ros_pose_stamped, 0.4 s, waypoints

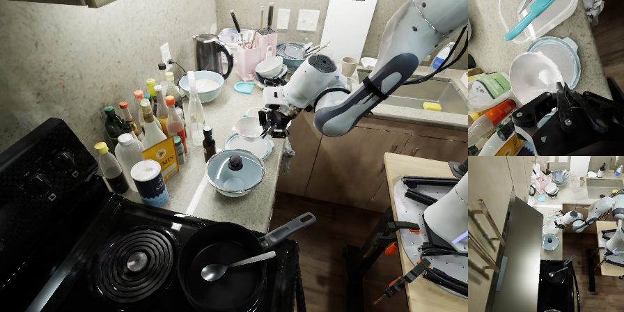R 615 -123 112, 41 -18 -90, -82 36 -45, 5. Camera 511 591 686, 21 -69 -69, -96 -29 0
pose: {position: {x: 0.6146, y: -0.1229, z: 0.1121}, orientation: {x: -0.533, y: 0.815, z: -0.192, w: 0.124}}
gripper: {position: 0.0049}

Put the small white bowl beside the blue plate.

pose: {position: {x: 0.6243, y: -0.1317, z: 0.0631}, orientation: {x: -0.521, y: 0.821, z: -0.198, w: 0.124}}
gripper: {position: 0.0004}
